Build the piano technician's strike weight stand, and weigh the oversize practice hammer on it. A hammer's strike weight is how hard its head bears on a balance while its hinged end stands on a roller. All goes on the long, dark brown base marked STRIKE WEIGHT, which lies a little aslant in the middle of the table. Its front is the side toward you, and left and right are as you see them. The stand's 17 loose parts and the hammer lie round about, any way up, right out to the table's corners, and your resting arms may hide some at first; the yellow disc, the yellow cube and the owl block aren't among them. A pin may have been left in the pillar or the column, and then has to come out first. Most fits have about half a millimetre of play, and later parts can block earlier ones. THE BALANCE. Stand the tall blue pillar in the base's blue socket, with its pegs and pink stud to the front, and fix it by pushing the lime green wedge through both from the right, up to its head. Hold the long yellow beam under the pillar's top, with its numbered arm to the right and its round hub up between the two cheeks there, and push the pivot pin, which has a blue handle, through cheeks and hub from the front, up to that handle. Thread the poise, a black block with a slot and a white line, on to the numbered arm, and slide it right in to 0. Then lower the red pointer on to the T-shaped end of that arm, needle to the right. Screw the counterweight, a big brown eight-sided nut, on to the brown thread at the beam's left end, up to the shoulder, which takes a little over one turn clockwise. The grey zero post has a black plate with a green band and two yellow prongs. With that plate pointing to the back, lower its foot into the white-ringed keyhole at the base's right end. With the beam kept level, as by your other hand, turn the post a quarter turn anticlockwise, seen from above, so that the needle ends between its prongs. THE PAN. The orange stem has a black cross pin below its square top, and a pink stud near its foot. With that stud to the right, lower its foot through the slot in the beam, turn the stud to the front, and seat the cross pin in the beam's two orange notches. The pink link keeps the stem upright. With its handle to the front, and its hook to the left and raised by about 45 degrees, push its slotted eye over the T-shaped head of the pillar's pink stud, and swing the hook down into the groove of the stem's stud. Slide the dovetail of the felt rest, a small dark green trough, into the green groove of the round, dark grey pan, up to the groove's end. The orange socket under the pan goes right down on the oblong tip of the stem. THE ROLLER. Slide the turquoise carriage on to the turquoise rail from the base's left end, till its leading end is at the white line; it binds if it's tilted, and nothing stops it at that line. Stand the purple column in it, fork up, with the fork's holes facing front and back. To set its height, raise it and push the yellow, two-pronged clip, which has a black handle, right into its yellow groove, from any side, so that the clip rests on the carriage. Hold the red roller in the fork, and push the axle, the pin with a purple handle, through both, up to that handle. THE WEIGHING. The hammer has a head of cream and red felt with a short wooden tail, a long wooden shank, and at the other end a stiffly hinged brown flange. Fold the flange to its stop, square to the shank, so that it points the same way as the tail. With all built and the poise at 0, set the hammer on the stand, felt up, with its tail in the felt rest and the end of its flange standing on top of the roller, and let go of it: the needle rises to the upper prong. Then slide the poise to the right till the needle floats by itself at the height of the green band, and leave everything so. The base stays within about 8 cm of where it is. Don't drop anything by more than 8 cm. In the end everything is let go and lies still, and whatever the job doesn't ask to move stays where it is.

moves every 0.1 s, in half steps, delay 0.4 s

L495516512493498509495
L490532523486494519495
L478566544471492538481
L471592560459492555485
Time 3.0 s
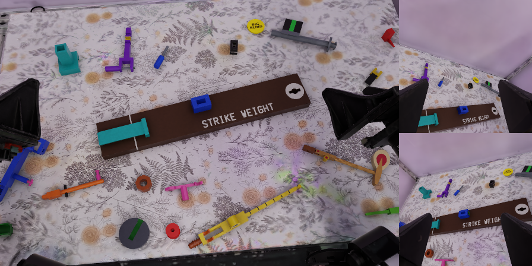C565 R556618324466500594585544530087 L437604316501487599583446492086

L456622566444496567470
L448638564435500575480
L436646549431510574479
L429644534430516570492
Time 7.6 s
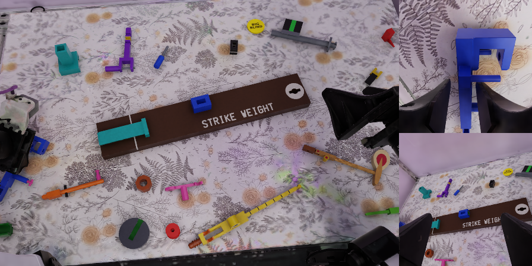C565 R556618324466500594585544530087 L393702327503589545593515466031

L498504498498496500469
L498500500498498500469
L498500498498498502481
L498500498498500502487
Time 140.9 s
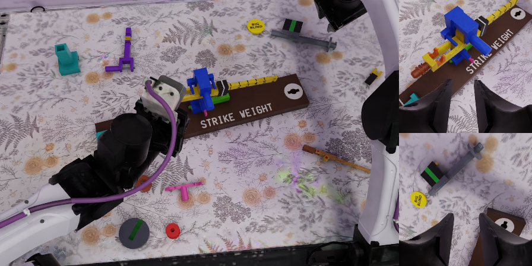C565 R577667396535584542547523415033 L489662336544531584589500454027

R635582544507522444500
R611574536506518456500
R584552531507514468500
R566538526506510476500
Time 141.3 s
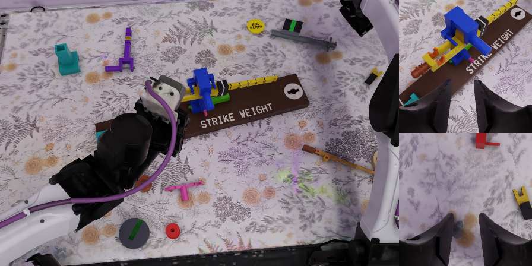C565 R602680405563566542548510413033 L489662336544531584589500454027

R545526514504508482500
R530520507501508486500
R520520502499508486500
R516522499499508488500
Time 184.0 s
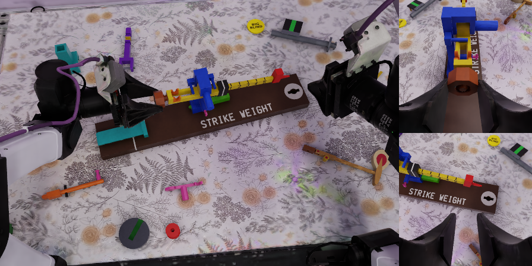C565 R554645346455536581588502548028 L479670349595508529529504404034

L502504498543502512490
L502504498543500512490
L502504500543500512490
L500504500543502512490
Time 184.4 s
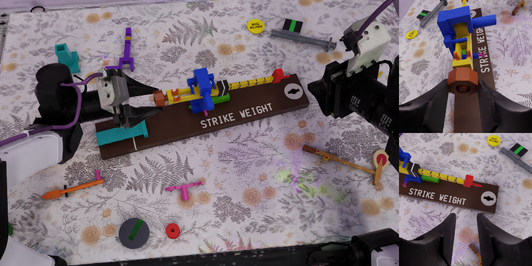C565 R554645346455536581588502548028 L479669349596507528526525407034

L500504500543502510490
L500504498543502510490
L502504496543502512490
L502504498543502512490
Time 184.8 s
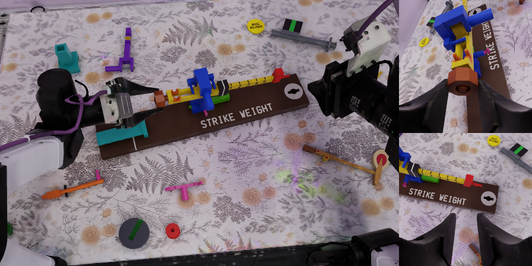C565 R554645346455536581588502548028 L479669349596507528522544413034

L502504498543502512490
L502504498543502512490
L502506498543502512490
L502506498543502512490
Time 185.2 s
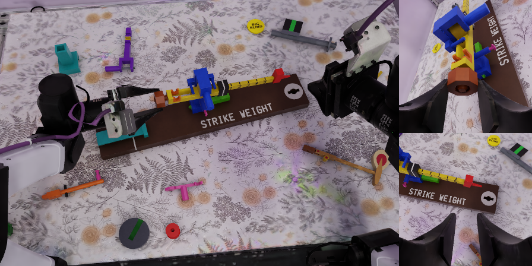C565 R554645346455536581588502548028 L479669349596506528518562423034

L502506498543502512490
L502506498541504512490
L502506498541504512490
L502506500543504510490
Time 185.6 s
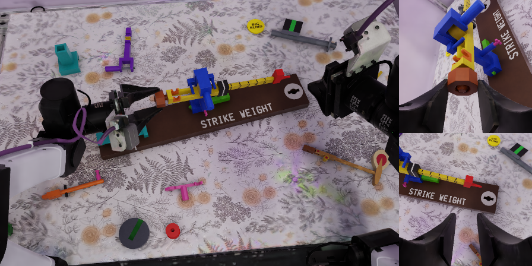C565 R554645346455536581588502548028 L479669349596506527513577437034

L502508500543504510490
L502508500545504510490
L502508500533504509490
L502506500522502506490
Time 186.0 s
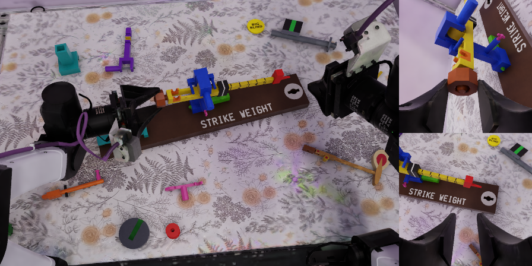C565 R554645346455536581588502548028 L480669349596507527507588452034

L502506500512502503490
L502506500506500501490
L502506500
L502506500
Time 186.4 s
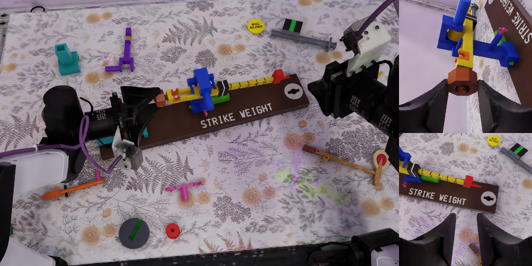C565 R554645346455536581588502548028 L480668349596507526502595469034

L500506500
L500506500
L500506500
L500506498
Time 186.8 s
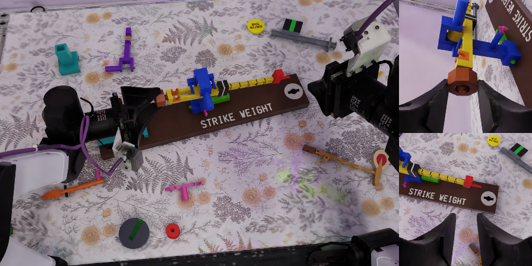C565 R554645346455536581588502548028 L480668349596507526501596472034

L500504498
L500504498
L500504498
L500504498
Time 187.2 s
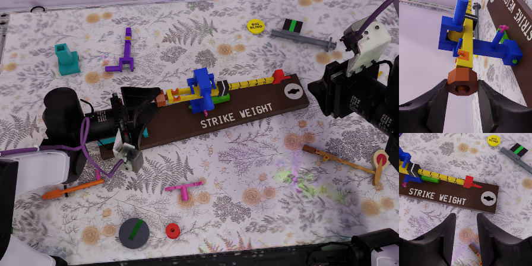C565 R554645346455536581588502548028 L480668349596506526501597474034

L500506498508502503490
L500506498520502506490
L500506500529504509490
L500506500537504511490
L500504500535504511490
L500502498535504511490
L500502498523502508490
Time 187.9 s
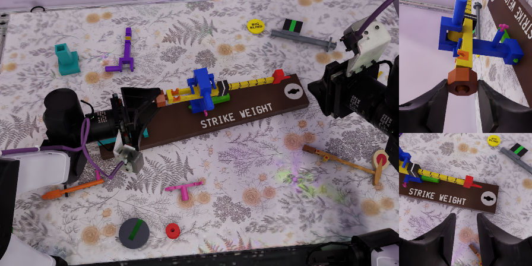C565 R554645346455536581588502548028 L480669349596506526500598478034

L500502498516502505490
L500502500508502503529
L500502500504502500529
L500504498502502500528
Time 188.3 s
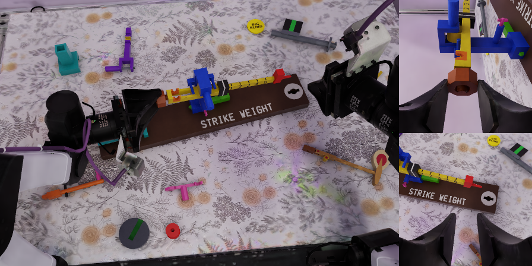C565 R554645346455536581588502548028 L480669349596506526495600494034

hold
hold
hold
hold
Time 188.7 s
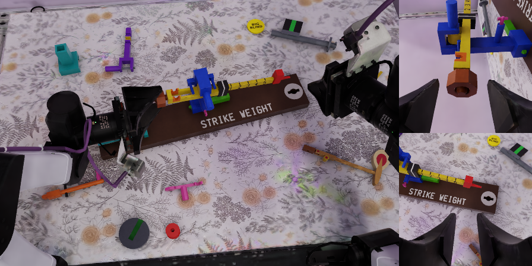C565 R554645346455536581588502548028 L480669349596506526494600499061

L492500501498500504500
L490498501495500506500
L492496501466498497500
L494486503439494487500
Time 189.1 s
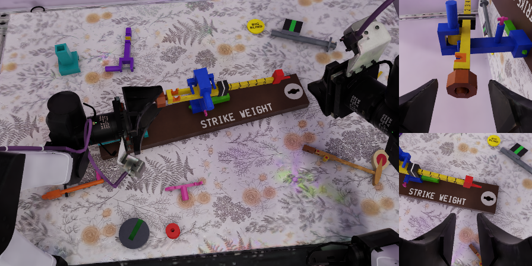C565 R554645346455536581588502548028 L480669349597506525494600500062

L495474506410488476500
L495470510388484468500
L495472512375482463500
L497476512365482462500
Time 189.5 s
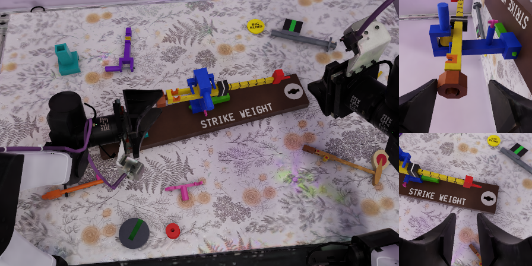C565 R554645346455536581588502548028 L480672348597509524492599492062

L495480510361482462500
L495478508359482460500
L495478506357482460500
L498482504355482459500
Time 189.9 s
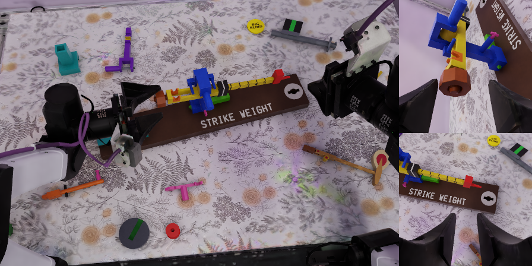C565 R554645346455536581588502548028 L480671348596509525506585448062

L498486504355482459500
L498492504353482459500
L498492504353484459500
L497486506355484459500
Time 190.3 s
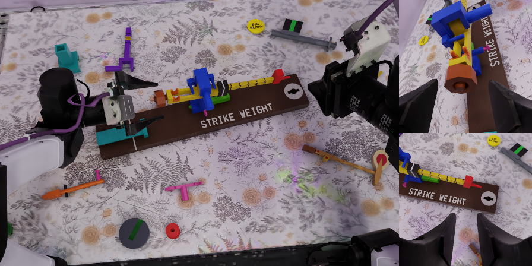C565 R554645346455536581588502548028 L479670350595509528523536410062

L497482506359484460500
L498480504361484460500
L500478504369484461500
L499478508377484463500
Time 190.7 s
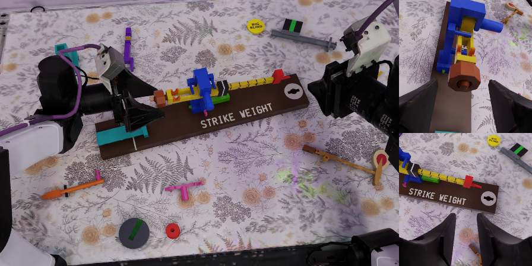C565 R554645346455536581588502548028 L479672349595512530532468411062

L499474510396486469500
L497468514416488473500
L496466518440492479500
L496468518457494482500
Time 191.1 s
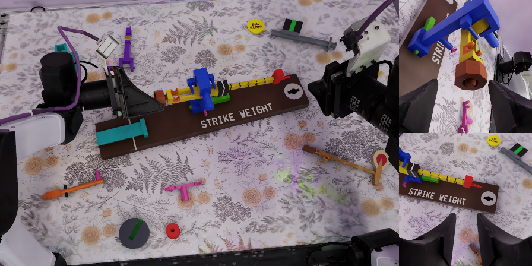C565 R554645346455536581588502548028 L479674347595515529528416453062

L496470518475496488500
L497472516489496493500
L497472516
L497474516
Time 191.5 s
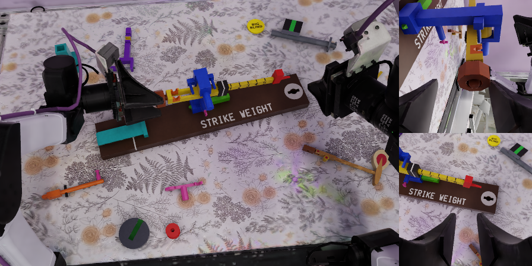C565 R554645346455536581588502548028 L480674346595517528519402495062

L497474516506498499500
L497474516506498499500
L497476516506500499500
L497480512506500499500
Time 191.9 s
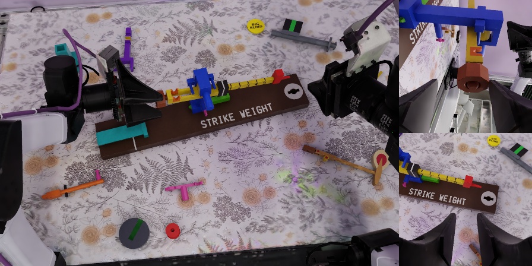C565 R554645346455536581588502548028 L480673346595517527516401506062

L497488506
L500496498
hold
hold
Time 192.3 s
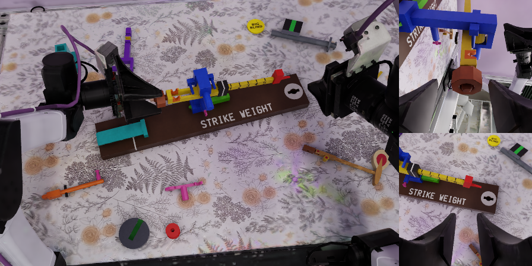C565 R554645346455536581588502548028 L480671348595516528515401505062

L500500498498500498500
L500500500494500497500
L500502500494500497500
L500504500
L500506500
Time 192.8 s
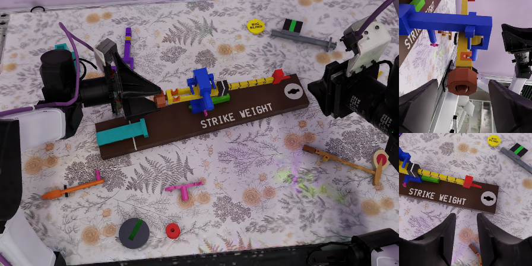C565 R554645346455536581588502548028 L479670349595515528514401504062

L500506500
L500508500498500500464
L500508500498500500464
L500508500498500500474
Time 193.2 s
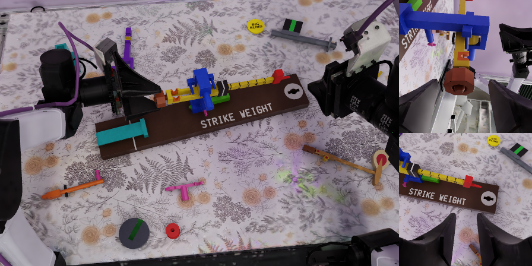C565 R554645346455536581588502548028 L479669349595514528513401505062

L500498500500500500493
L500498500500500500493
L500498500500500500493
L504498500504500502490
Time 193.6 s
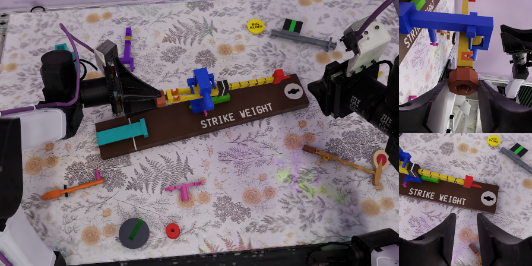C565 R554645346455536581588502548028 L479670349595515528513401507034

L506498499510502503490
L508498499520502506490
L506498499531504509490
L504498500541504512490
L504496500547504512490
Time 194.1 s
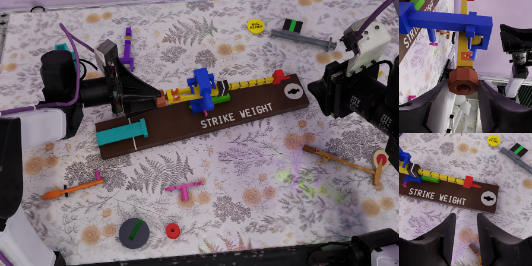C565 R554645346455536581588502548028 L479670349595514528513401506034

L506492501549504512490
L506490501551504514490
L506490499553504515490
L506492499553502515490
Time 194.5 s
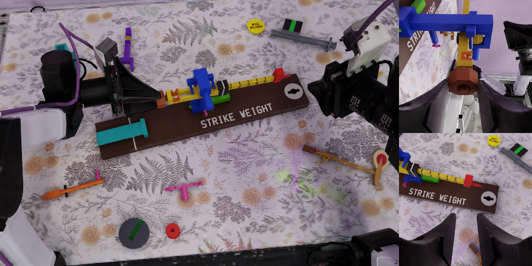C565 R554645346455536581588502548028 L479671349595514528516401497034

L506494499551502514490
L506496499549502514490
L506498499549502514490
L506498497549500514490
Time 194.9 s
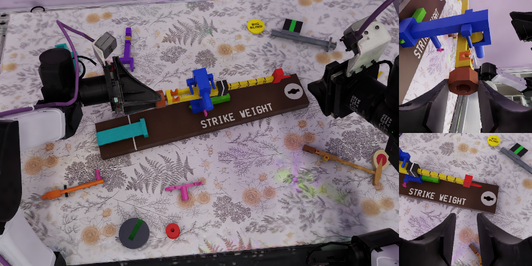C565 R554645346455536581588502548028 L479671349595513528520405476034

L506500497549500514490
L504500496549500514490
L504502496549500514490
L504502496549500514490
